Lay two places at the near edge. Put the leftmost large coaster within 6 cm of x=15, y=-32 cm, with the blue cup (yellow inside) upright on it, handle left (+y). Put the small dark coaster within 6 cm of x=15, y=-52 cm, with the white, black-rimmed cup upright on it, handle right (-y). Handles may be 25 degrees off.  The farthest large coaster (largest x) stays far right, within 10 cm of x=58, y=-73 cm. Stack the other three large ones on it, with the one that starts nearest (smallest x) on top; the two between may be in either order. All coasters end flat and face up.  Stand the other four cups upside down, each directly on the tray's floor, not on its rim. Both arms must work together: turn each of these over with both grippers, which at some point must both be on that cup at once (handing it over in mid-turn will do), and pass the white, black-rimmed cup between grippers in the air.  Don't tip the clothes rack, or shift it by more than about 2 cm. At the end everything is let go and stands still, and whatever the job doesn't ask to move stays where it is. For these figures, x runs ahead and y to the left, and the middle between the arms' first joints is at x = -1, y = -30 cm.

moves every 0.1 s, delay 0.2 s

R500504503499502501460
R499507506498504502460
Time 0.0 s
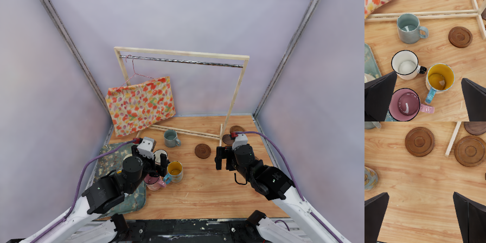C549 R544653332481558579598511516090 L470643325537535586592499461091

R498515512495507504460
R497520518494511506473
R496526525492515509478 L494501500499498500500
R493529529491518512490 L487502499498496500500
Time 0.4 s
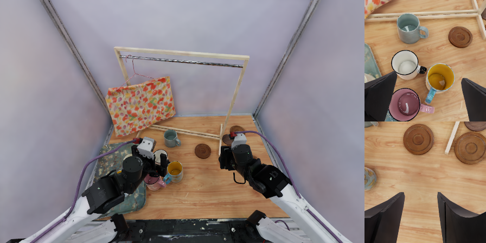C549 R544655332482560578598511514047 L470643325537535586592499461091

R494519524495514511500 L488501499498497500500
R493519525495515512500 L477502498496493500500
R492520526495516513500 L468502497495490500500
R493515523496514511500 L472501497496491499500
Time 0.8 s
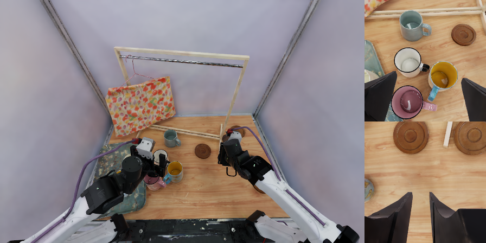C549 R544666339491569572599516497026 L469644325535536586593500462091

R492516523496514511500 L466500497495490499500
R491512523497513511500 L462500497494488499500
R492511525497514511500 L458501497493487500500
R492514527496515511500 L456500495492487500500
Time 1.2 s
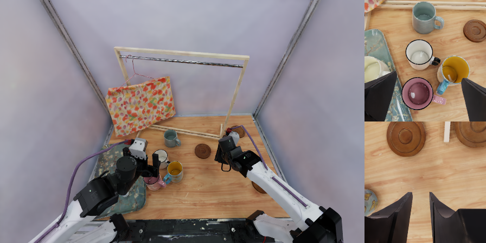C549 R544674344496574567596521482026 L461646324528541587595499470091

R490511529496515512500 L456497493493487499500
R489506530498515512500 L457495493493487498500
R490506532498515513500 L457496492494488499500
R490509531498516512500 L457496492493488499500
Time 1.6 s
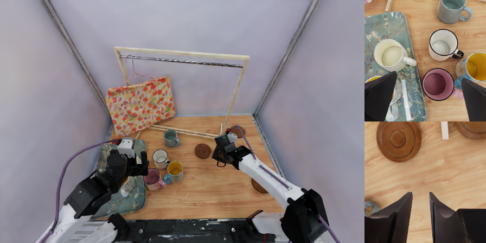C549 R543685350501581559591524465026 L445649323511550586599500487091

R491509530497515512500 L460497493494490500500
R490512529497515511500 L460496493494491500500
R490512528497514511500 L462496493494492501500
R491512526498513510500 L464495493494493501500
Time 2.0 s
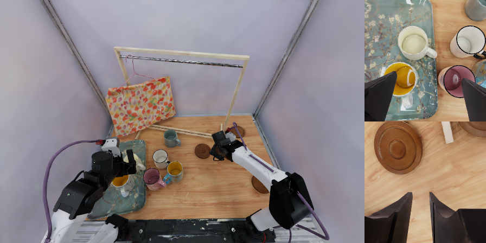C549 R542692356503585552583527451026 L430651321497557582600498505091

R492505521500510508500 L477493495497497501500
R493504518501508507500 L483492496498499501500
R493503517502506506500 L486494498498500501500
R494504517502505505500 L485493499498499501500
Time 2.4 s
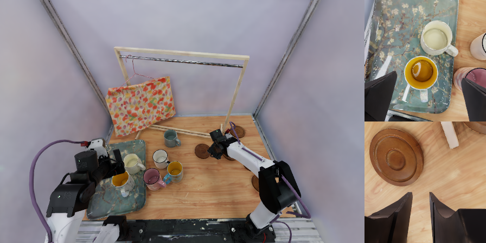C549 R541699360504589546575528440026 L418651319486562578598499519091

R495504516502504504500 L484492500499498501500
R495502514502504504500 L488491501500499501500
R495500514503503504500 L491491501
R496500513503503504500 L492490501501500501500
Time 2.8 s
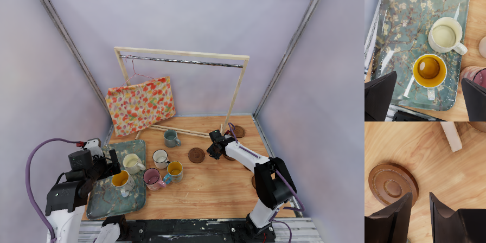C549 R541703362503589545572529437026 L413652318483565574597500522091

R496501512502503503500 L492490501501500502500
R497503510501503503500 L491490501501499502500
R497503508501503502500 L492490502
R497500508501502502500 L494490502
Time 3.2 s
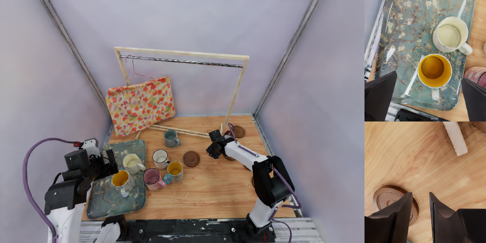C549 R540705364503589546570531436026 L410653317481566572597500525091

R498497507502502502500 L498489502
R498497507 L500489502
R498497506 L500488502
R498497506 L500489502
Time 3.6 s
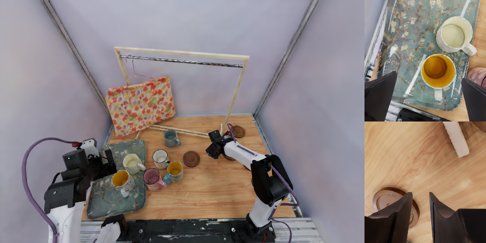C549 R540706364503589545569531435026 L409653317480567572596501526091

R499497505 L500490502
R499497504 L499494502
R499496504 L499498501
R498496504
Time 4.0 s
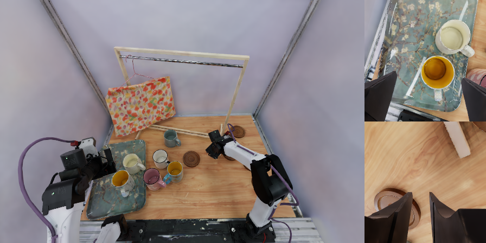C549 R540706365502589546568532434026 L409650317480565573597501525091

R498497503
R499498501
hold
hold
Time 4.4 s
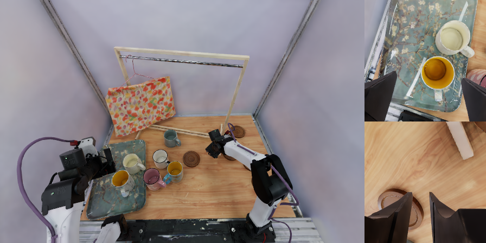C549 R539705366502588547568533434026 L409650317480565573597501525091

hold
R495498496499497500500
R490496493499495500500
R480492487499491500500
R472488481499488499500
R466487476499485499500
R468486476500485499500
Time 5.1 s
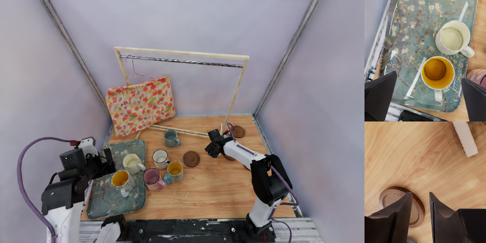C549 R537705365500589546569534436026 L409650317480565573597501525091

R475485479501486499500
R481484483501488499500
R486489486502490499500
R490494488501492499500
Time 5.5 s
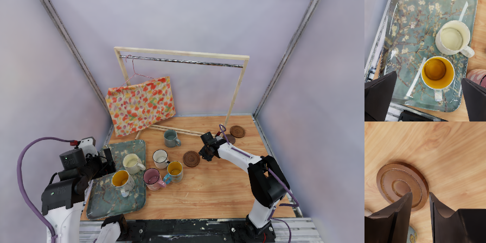C549 R527704359495589545576533444026 L409650317480565573597501525091

R492497489501493499500
R494499490501494499500
R494501490501494499500
R494503490501494499500
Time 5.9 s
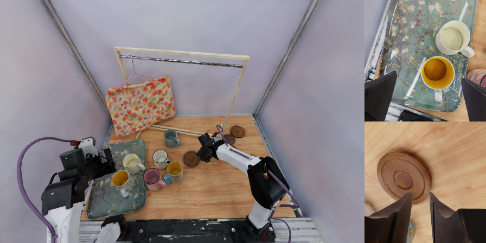C549 R524704357493589544579532448026 L409650317480565573597501525091

R495506489501494499500
R497506489500494499500
R499506489500495498500
R500504490500496498500
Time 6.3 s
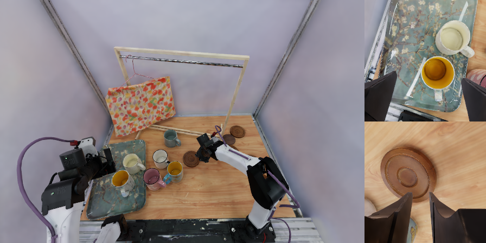C549 R521704357491589546580534450026 L409650317480565573597501525091

R501504491500496498500
R502504490499496498500
R503504490499496498500
R502503491499497498500
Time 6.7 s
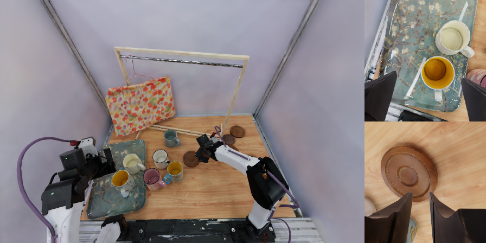C549 R521704357490588546580535451026 L409650317480565573597501525091

R501499494
R499495498
R500495500
R500497501
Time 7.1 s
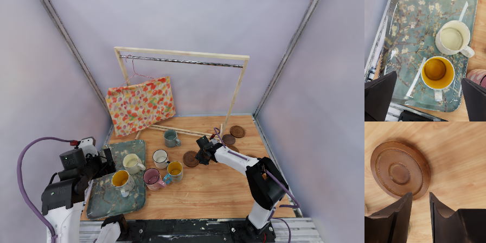C549 R521706354491589544582532453026 L409650317480565573597501525091

R501499500
hold
hold
R501510500
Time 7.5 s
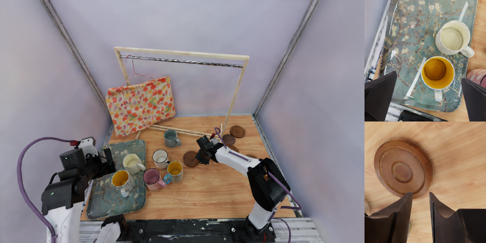C549 R521705355490589545582533454026 L409650317480565573597501525091

R502518500
R501519500
R501521502
R499520504
R500523504
R501521502
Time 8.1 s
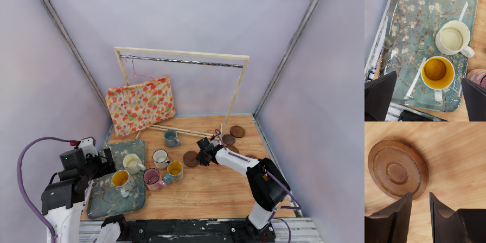C549 R521708354490588546582533454026 L409650317480565573597501525091

R501521502
R501519502
R501518502
R501519501
